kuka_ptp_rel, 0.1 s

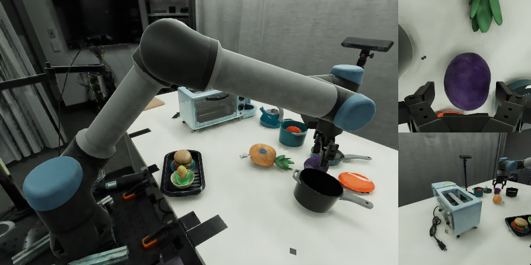R joints -207 -45 65 -109 -90 198, 747 -225 80, 0 0 -100, 70 71 0, 72. Camera 121 -479 512, 44 75 -50, 85 -53 -5

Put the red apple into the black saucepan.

PTP_REL {A1 0.01, A2 -0.13, A3 -0.13, A4 0.22, A5 0.00, A6 0.01}
GRIP(72.4)
